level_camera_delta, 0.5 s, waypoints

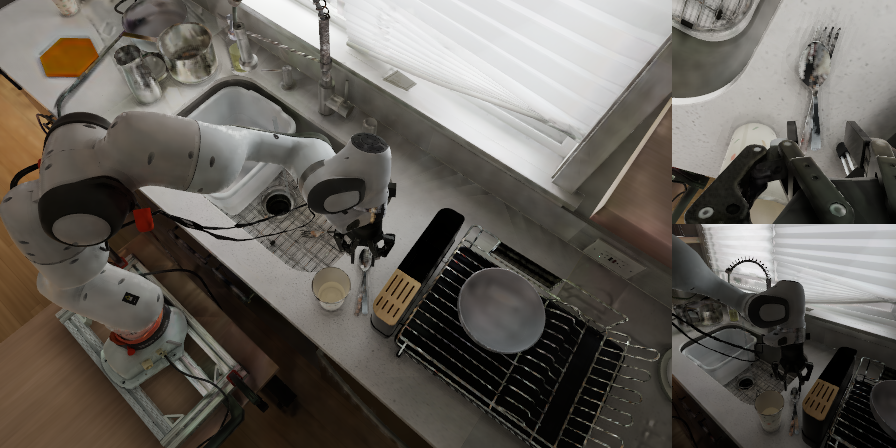R 67 955 385, 1 96 -28, 98 -6 -17, 41. Camera 1042, 0 89 45, 100 0 0

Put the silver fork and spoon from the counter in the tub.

R506572475506494498488
